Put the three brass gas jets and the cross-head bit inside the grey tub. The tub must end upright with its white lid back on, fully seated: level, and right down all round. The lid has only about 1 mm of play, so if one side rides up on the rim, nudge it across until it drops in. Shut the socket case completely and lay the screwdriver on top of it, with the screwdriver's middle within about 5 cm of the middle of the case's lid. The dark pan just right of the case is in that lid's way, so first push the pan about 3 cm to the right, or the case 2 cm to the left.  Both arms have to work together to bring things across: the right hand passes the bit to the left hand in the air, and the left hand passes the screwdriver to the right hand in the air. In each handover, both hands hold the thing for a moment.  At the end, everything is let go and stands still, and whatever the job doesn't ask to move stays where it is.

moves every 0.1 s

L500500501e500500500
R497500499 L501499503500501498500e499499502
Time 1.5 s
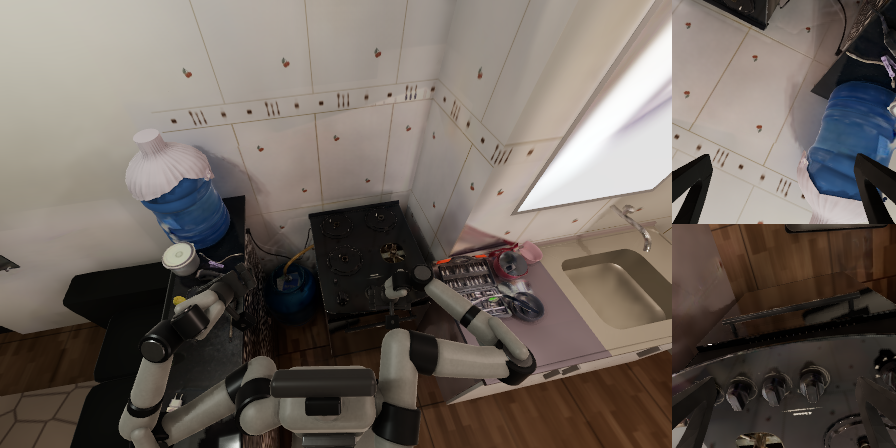C551 R537746356505600501400505504089e594682296 L427668348503561579414542470089e386701262

R497500499 L501497506500502496500e498498504
L502496510499503494500e497497507
L502494513500503493500e496495509
L504494516500504492500e496494511
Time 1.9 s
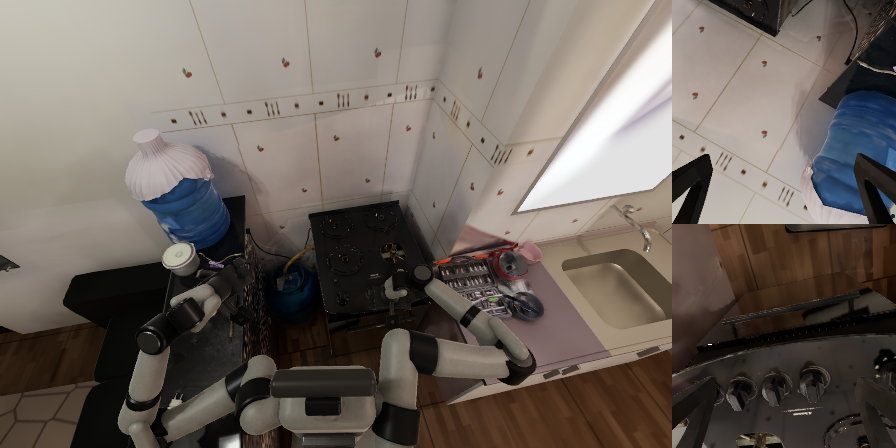C551 R537746356505600501400505504089e594682296 L427667352511562578417549473089e385700265

L503493519499504491500e495493513
L503492522498504490500e494491515
L503491524499504489500e494490515
L502492527499504488500e495490516
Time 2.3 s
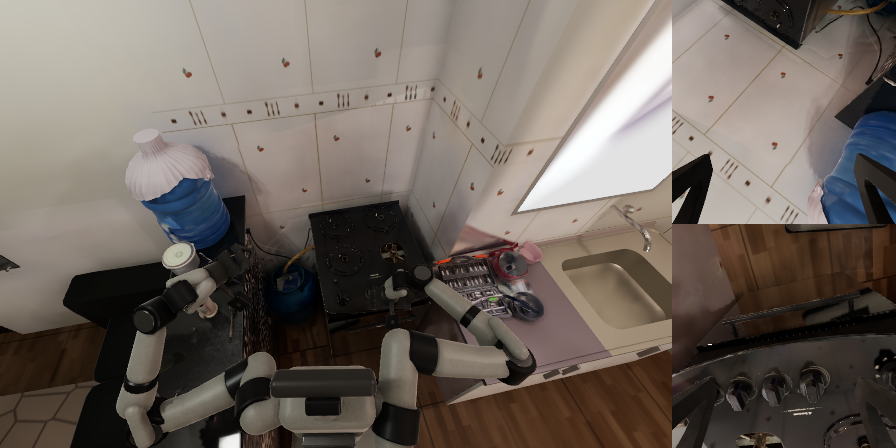C551 R537746356505600501400505504089e594682296 L427666359524561575423559477089e383698269

L501493529498503487500e495489517
L500493531497502486500e495487517
L499494533497502486500e495486518
L498497536496501487500e496485518
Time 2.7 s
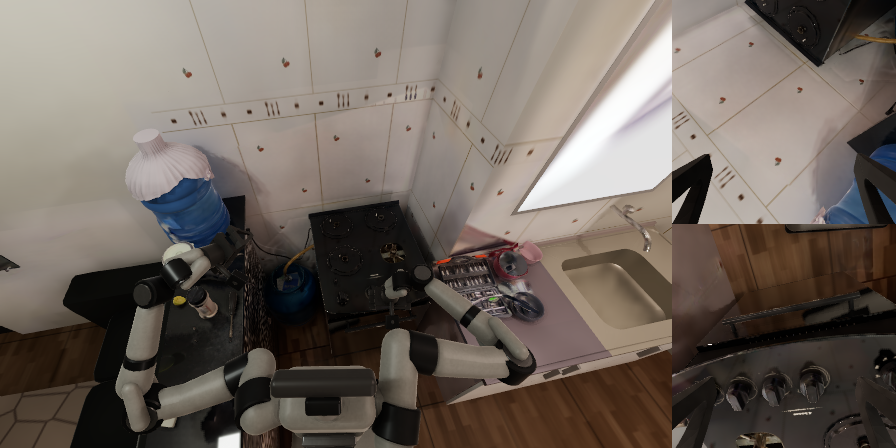C551 R537746356505600501400505504089e594682296 L426665373541558570437574476089e381693276

L496499537496499487500e496484517
L494500537497498488500e497483516
L491504538496497488500e497483516
L489508539495495488500e498482515
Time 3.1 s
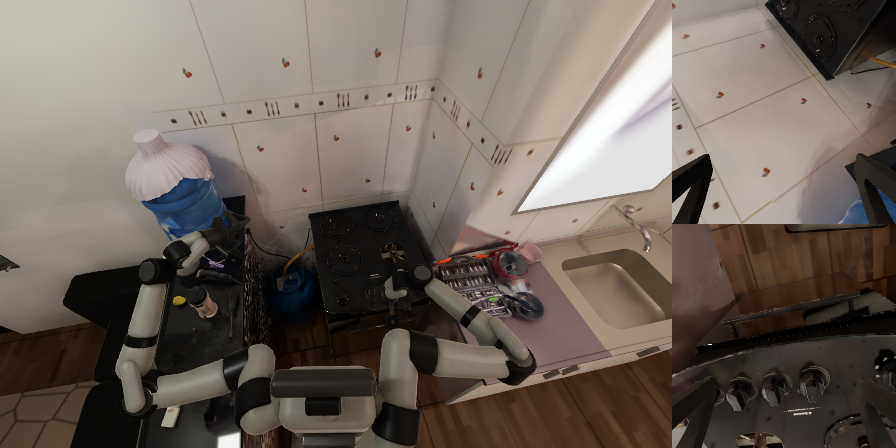C551 R537746356505600501400505504089e594682296 L423669389551554567453582469089e380687283

L486510538496494490500e498481514
L483513537496493491500e499480513
L478517536495491492500e500480512
L474519533496490493500e500480510
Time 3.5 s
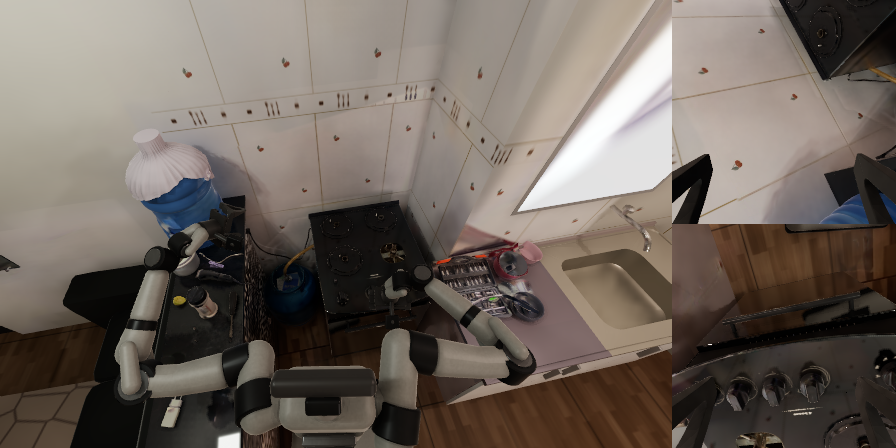C551 R537746356505600501400505504089e594682296 L415677403552552568469585458089e379681287

L470520529496489494500e501479508
L465523525496488496500e501479507
L463532521495487497500e501482506
L460538516494486497500e501483504
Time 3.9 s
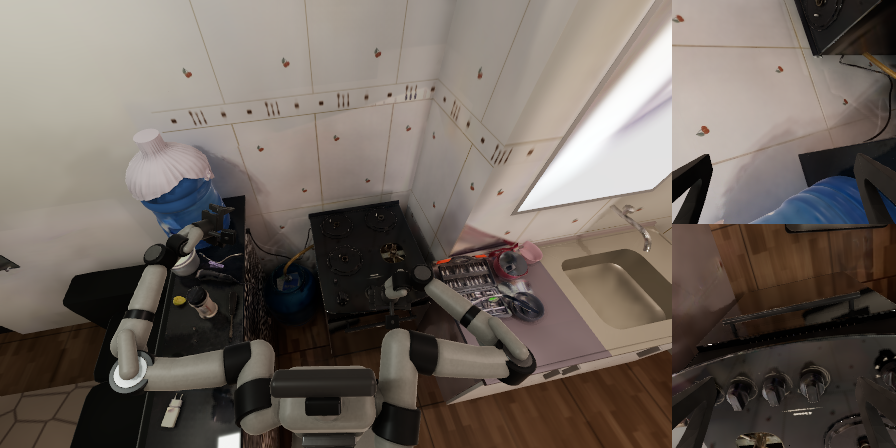C551 R537746356505600501400505504089e594682296 L401691412544555571483583447089e380673290

L455530510496486499500e502482502
L453512507500486501500e503481500
L452509503501486502500e503480499
L449519495499486503500e503481498
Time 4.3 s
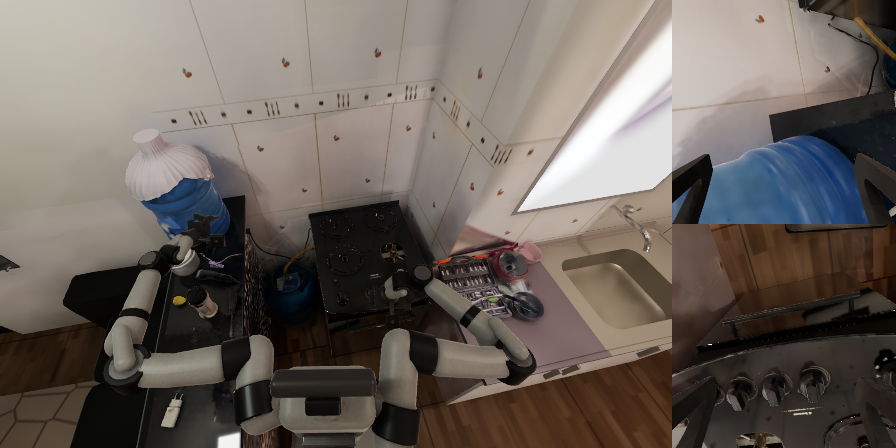C551 R537746356505600501400505504089e594682296 L383702413531557576495581442089e381667290

L447525489497486504500e503484496
L449518486498486505500e503485495
L451509484500487506500e504483495
L452506482500488506500e504485494
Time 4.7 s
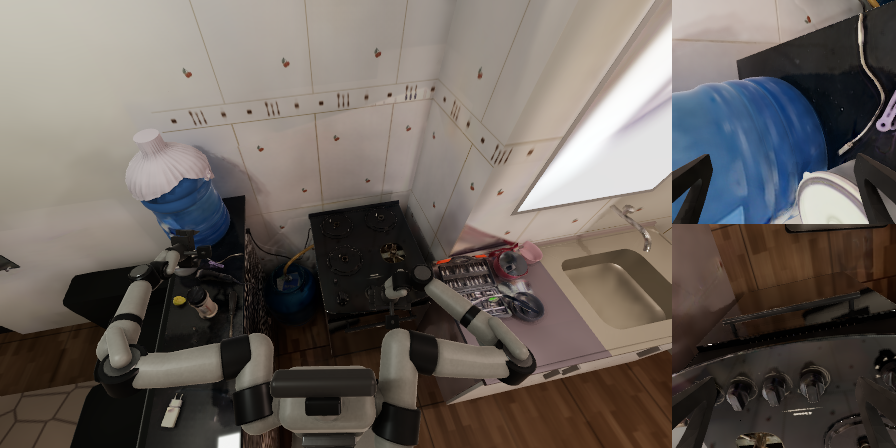C551 R537746356505600501400505504089e594682296 L363713406514562577502578438089e382661289

L454507479499489506500e504487494
L457507478499490505500e503488494
L462505478500491505500e503489494
L466503479500492505500e503490494
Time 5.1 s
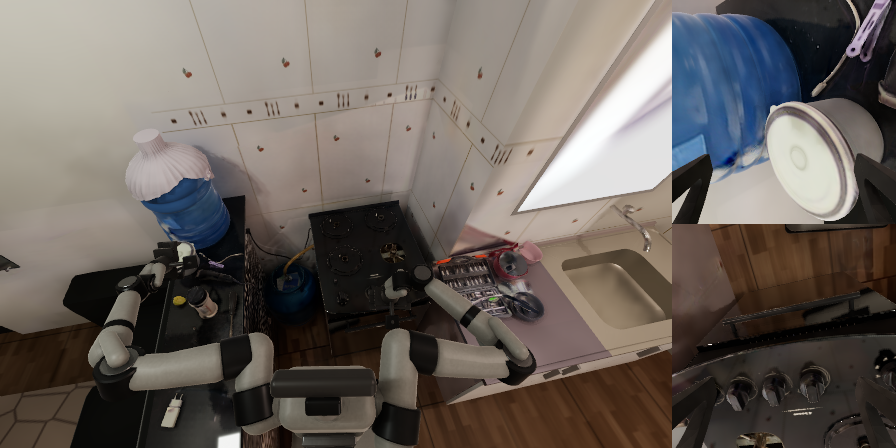C551 R537746356505600501400505504089e594682296 L350717398503563577506577437089e383658287

L472501481499493505500e503491495
L476497485500494505500e503492495
L481496489501495504500e502494496
L487496493500497503500e501496498
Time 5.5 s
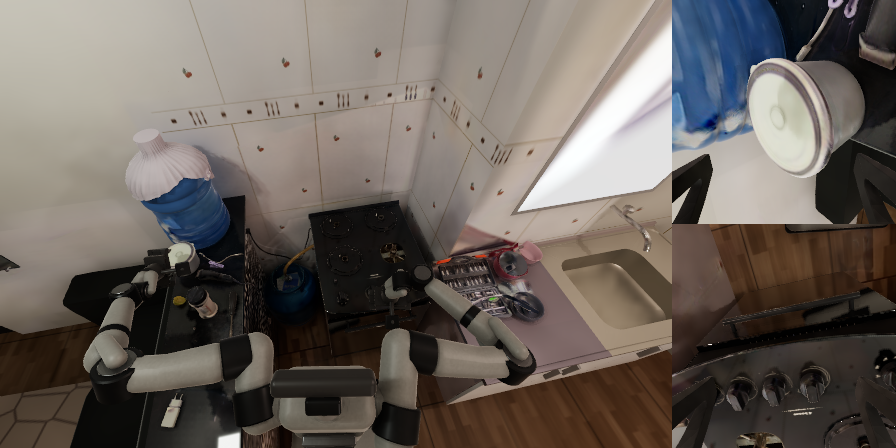C551 R537746356505600501400505504089e594682296 L342720392494564576508576436089e384656285

L493496497e501497499
L494496498
L495497499
L495497499
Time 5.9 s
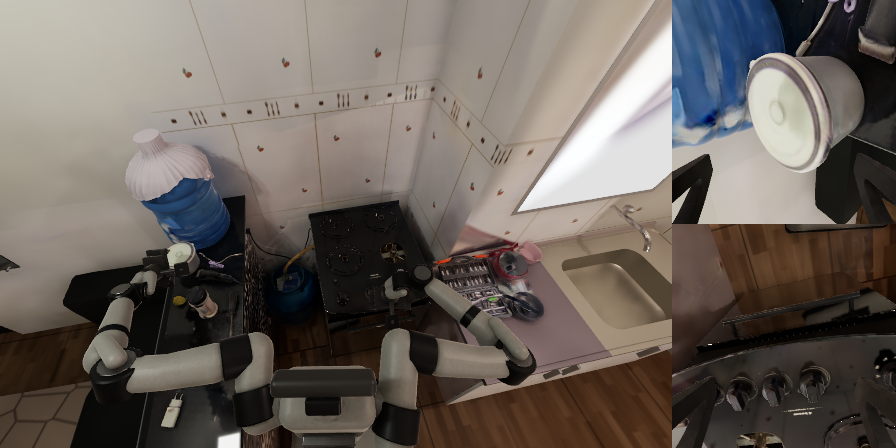C551 R537746356505600501400505504089e594682296 L341719391494564576508576436089e384655285

L496497499
L496497499
L497498499
L498499499
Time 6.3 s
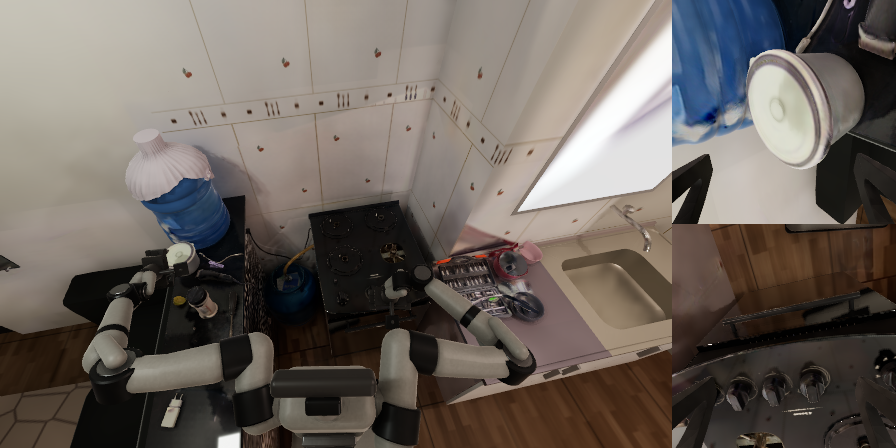C551 R537746356505600501400505504089e594682296 L340719391493565576507576436089e384655285

L498499500
hold
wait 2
L499508499501500500495
L499516498502500500495
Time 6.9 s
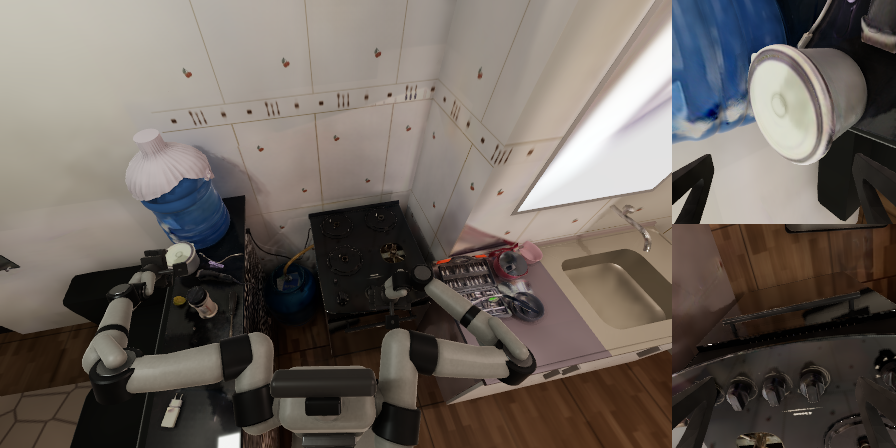C551 R537746356505600501400505504089e594682296 L339719391492564576507577436087e384655285

L499523497502500499490
L501527497501500499490
L502521496500500499490
L502516500500500499490
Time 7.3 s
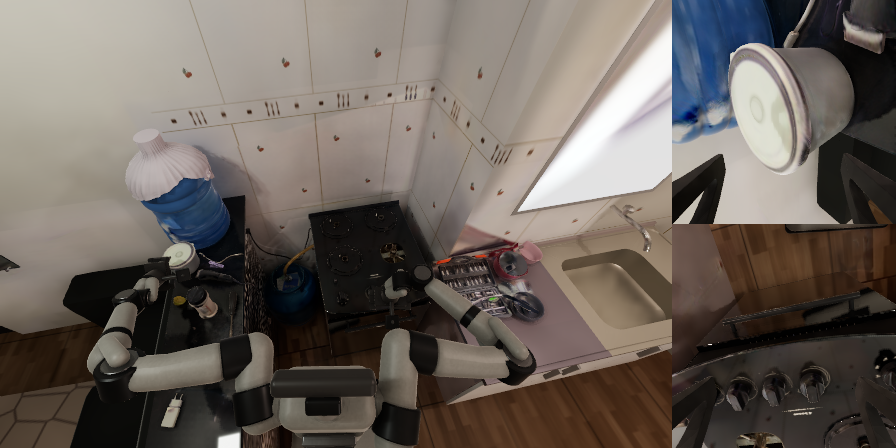C551 R537746356505600501400505504089e594682296 L339726390491562578506578438070e383659286

L500512503501500499490
L501513504501500499490
L502508503501500499490
L501505505501500499490
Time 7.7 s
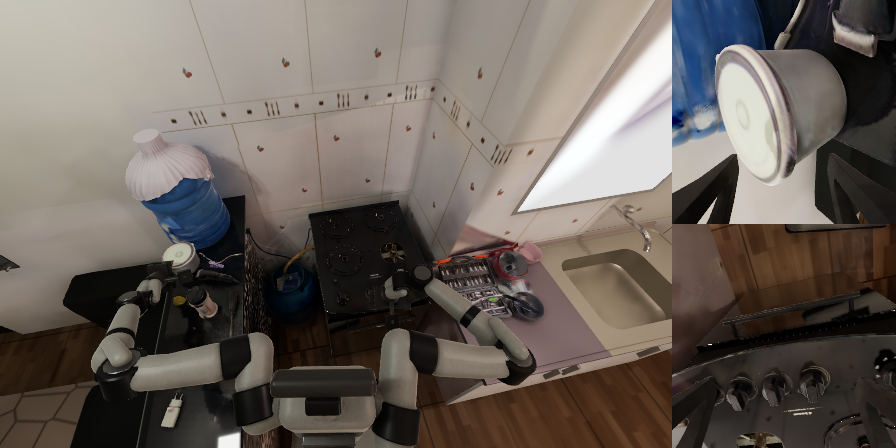C551 R537746356505600501400505504089e594682296 L339729391492562578507579439054e382662287

L500505506501500500490
L501508506500500500490
L502509505499500499490
L502507503499500499490
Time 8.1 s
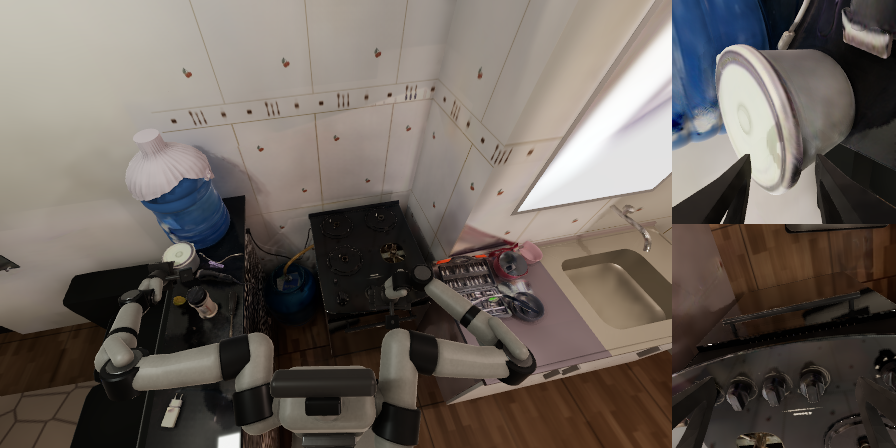C551 R537746356505600501400505504089e594682296 L338730394491561579507579439038e381665288

L501504501500500499490
L501503500500500499490
L502503500500500499490
L503502501500500499490
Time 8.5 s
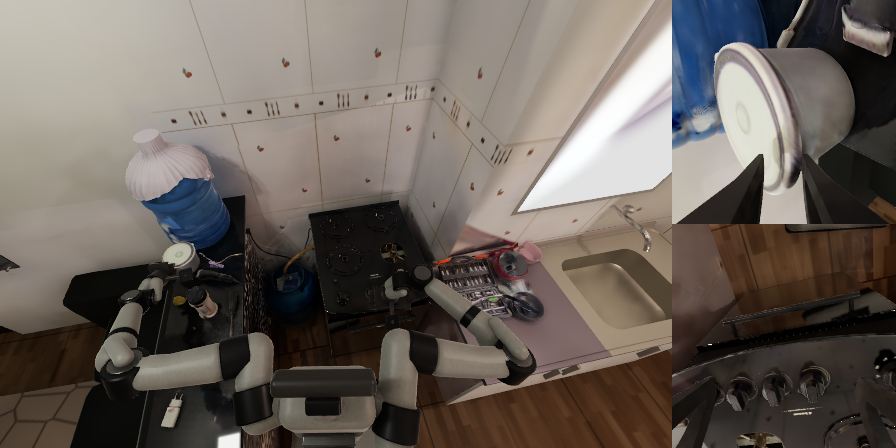C551 R537746356505600501400505504089e594682296 L338731394491561579507579439022e381665288

L503503501500501499490
L502503500500500499490
L502501500500500500492
L501500500500501500494
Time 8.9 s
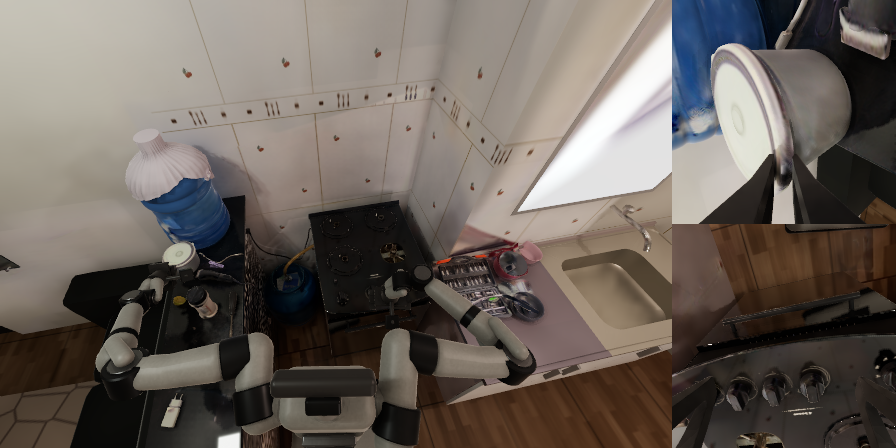C551 R537746356505600501400505504089e594682296 L338731394491561579507579439011e381665288

L500499500500500500495
L500500500500500500495
L500500500500500500495
L500500500500500500505
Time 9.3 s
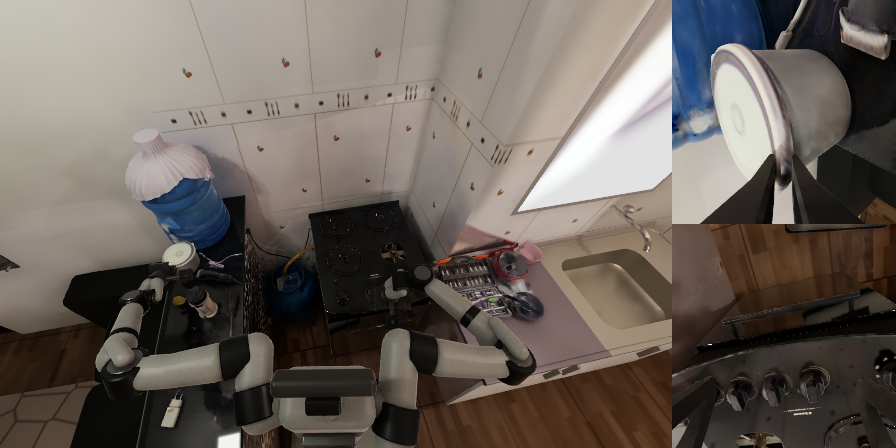C551 R537746356505600501400505504089e594682296 L338731394491561579507579439010e381665288

hold
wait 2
L500500497
L501500495
L501500493
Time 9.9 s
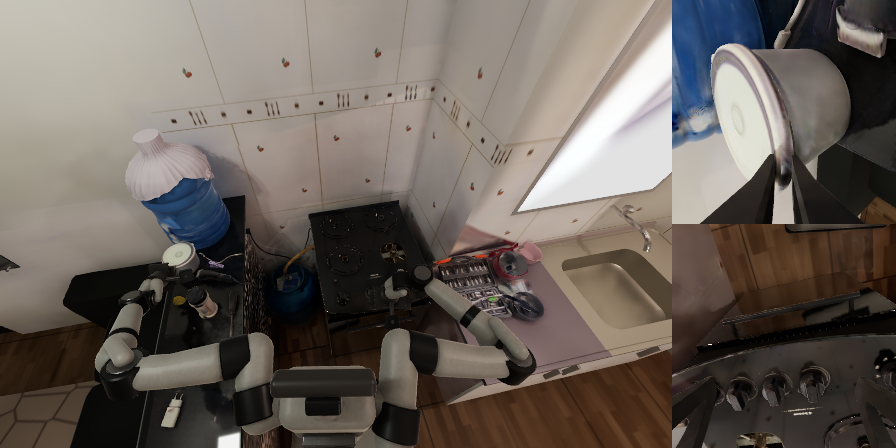C551 R537746356505600501400505504089e594682296 L338731393491561579507579439010e381665288

L501500492
L500499495
L500497497
L501496499
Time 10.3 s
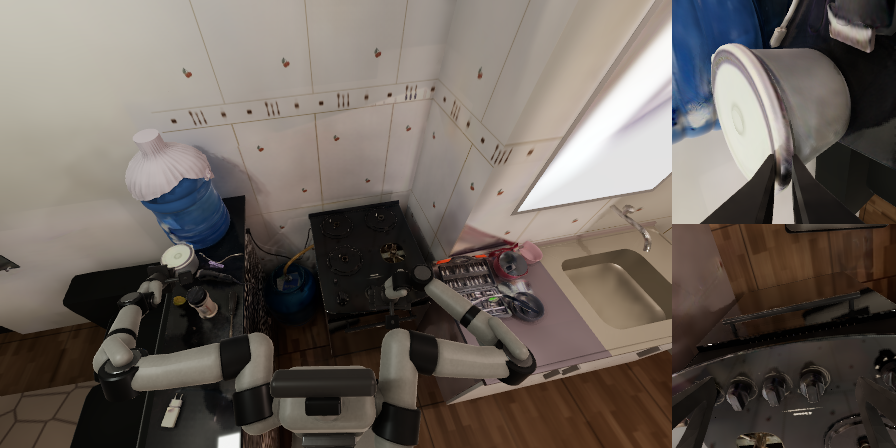C551 R537746356505600501400505504089e594682296 L338731391490561578507579439010e382663287

L501494499
L501489500
L501485500
L502475499501501500500
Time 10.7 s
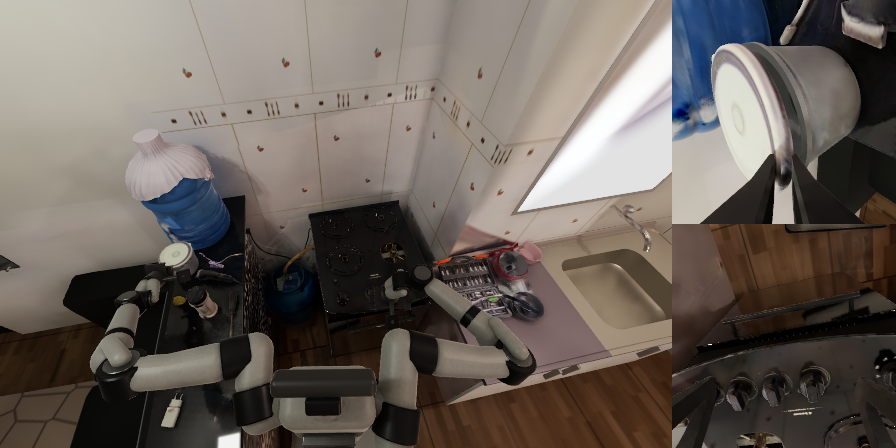C551 R537746356505600501400505504089e594682296 L338727391490561579507579440010e383660286

L502466497504501500500
L501463490505500501500
L501463486505500501500
L504479476503500500500
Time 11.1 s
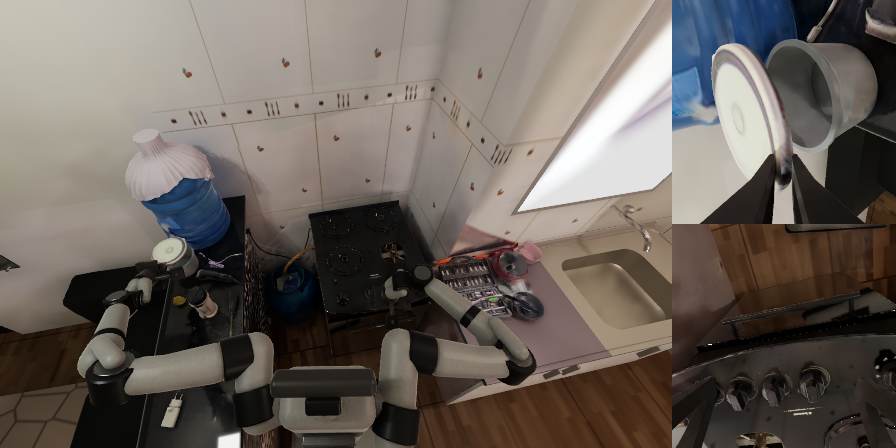C551 R537746356505600501400505504089e594682296 L339715386490557582507582444010e386651283

L504492468502499500500
L504501469
L504500470501498500500
L505497469
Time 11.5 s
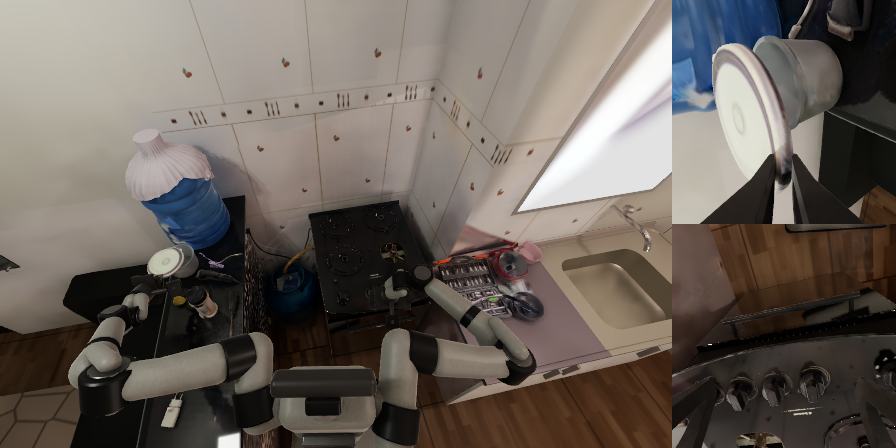C551 R537746356505600501400505504089e594682296 L340716373489556582509583444010e389643279

L503498470
L503499470500499501500
L505499468
L504500469500499500500e507492480
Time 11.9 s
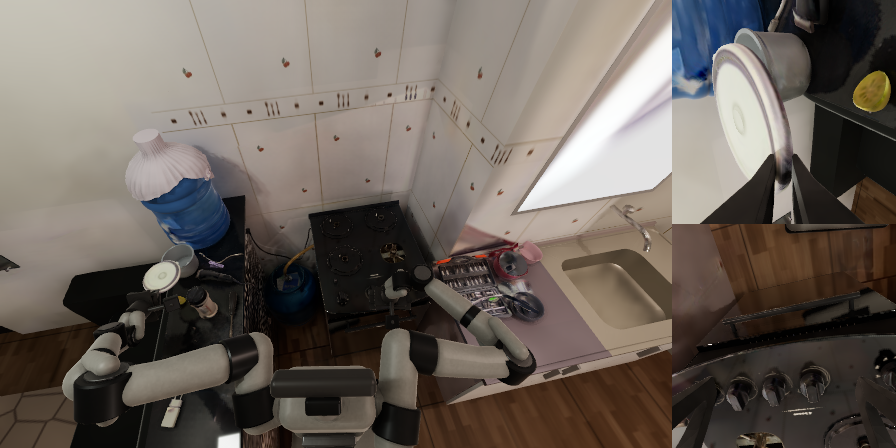C551 R537746356505600501400505504089e594682296 L342718359487557581510582444010e393638275

L503499470501498500500e507494478
L506497473
L506498475502499501500
L505500469
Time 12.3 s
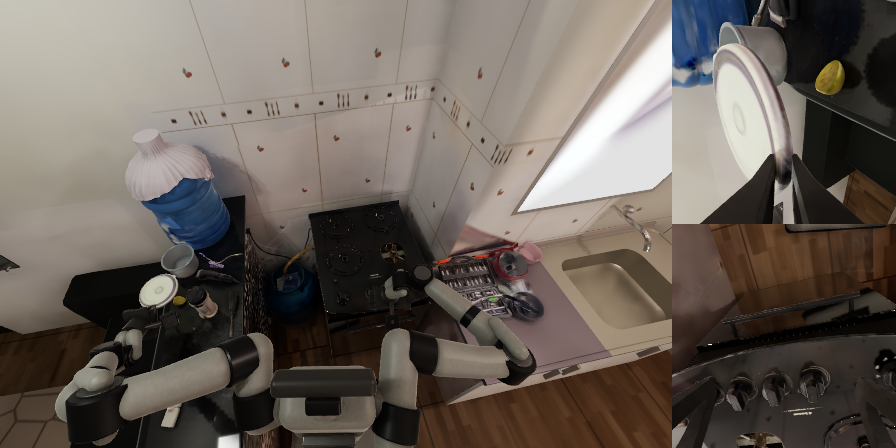C551 R537746356505600501400505504089e594682296 L344719347485556581511583445010e396636268

L507499468501499501500e510495476
L506500470e508498473
L509498475501499500500
L511498476502499501500
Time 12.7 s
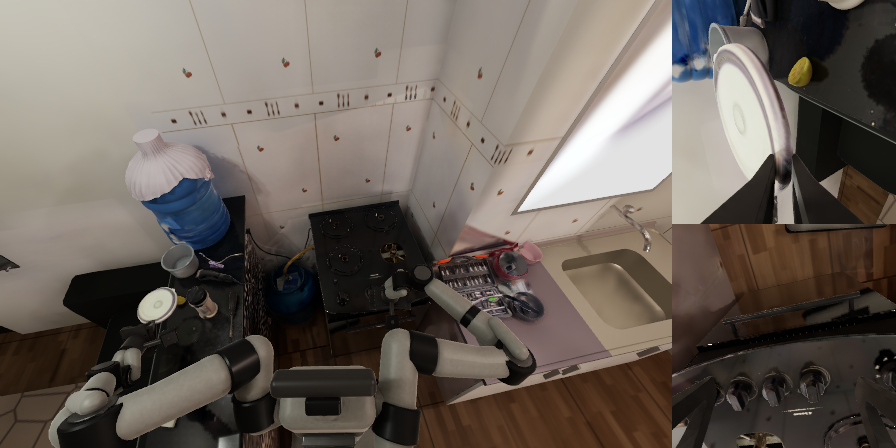C551 R537746356505600501400505504089e594682296 L348720335484557581512582444010e400634260

L511500471e512500470
L510498473501498501500
L512495476502498501500
L512500473e515502470
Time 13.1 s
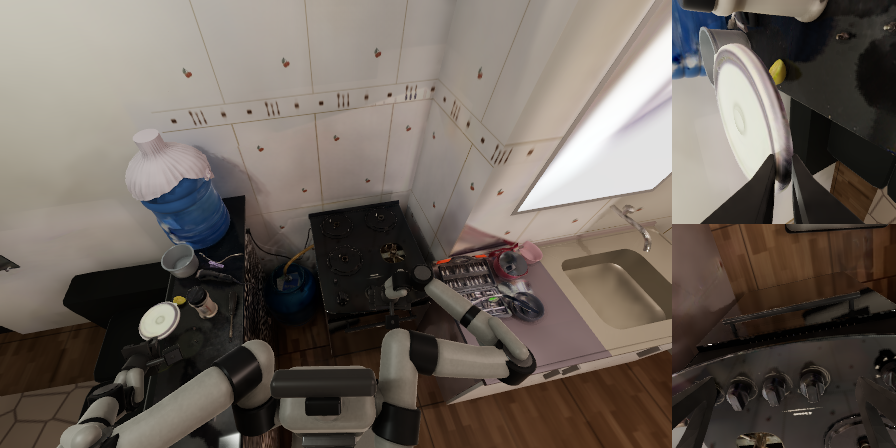C551 R537746356505600501400505504089e594682296 L353722322483557580514582445010e405634249

L511500472e517504469
L512498474502498502500
L513500474
L514502472500498501500
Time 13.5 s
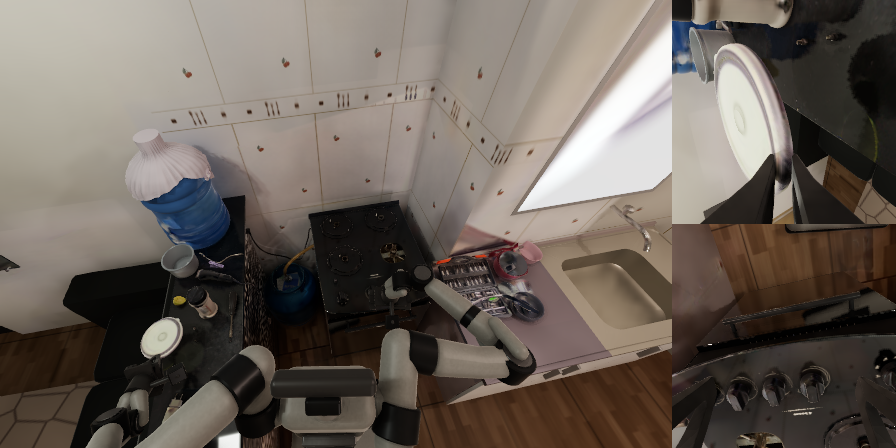C551 R537746356505600501400505504089e594682296 L359724311481557580514582445010e412635239

L514499472501498501500e524506470
L514501473e524508470
L513501473501498501500
L517502472501498500500
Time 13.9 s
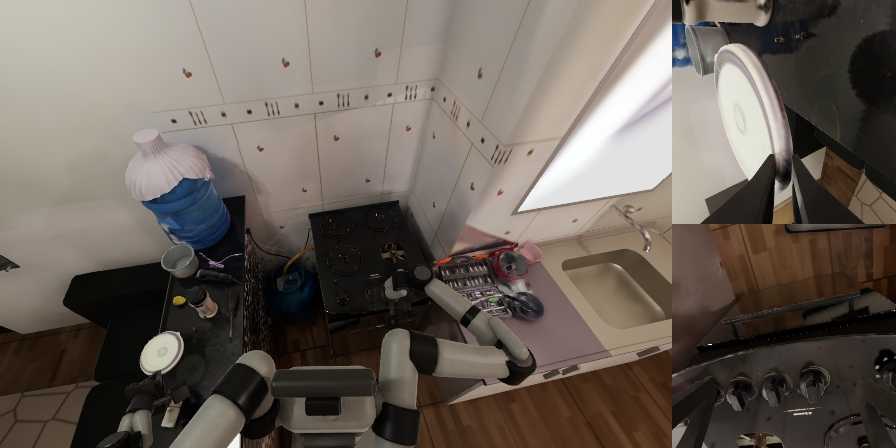C551 R537746356505600501400505504089e594682296 L364724299477557579514582445010e421637229

L517503473e527510476
L512509479499499499500e520515476
L508516485498499499500
L506521490496499498500
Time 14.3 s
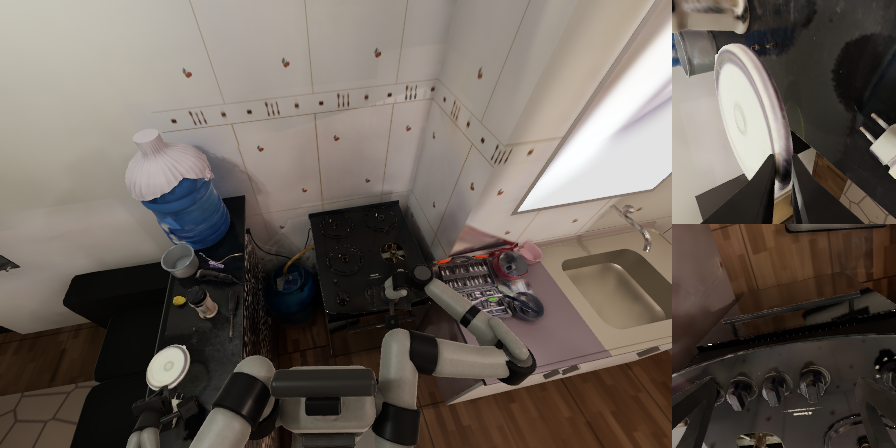C551 R537746356505600501400505504089e594682296 L370729291478559578517581444010e427641222

L501522495494500499500e500517489
L499522501494501500500e498522486
L499521501496500499500
L498513501
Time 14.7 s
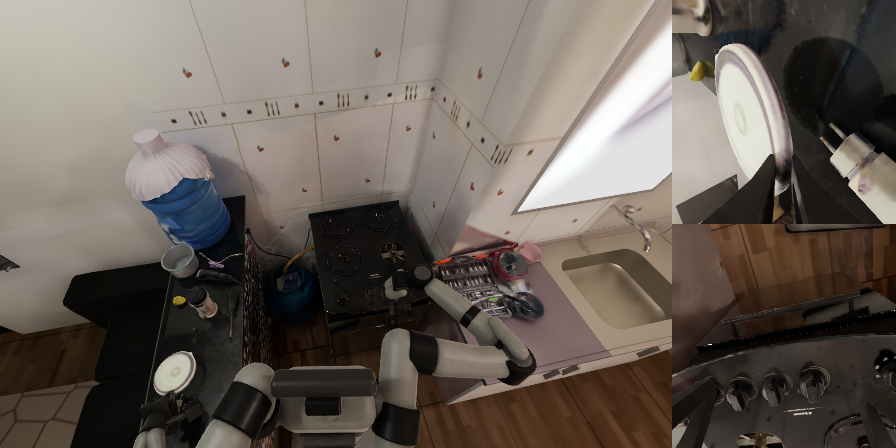C551 R537746356505600501400505504089e594682296 L370738290479565574519576438010e426646219

L498512502497500500500e501516490
L499514500496500500500e503520488
L499514499
L497507498499499500500
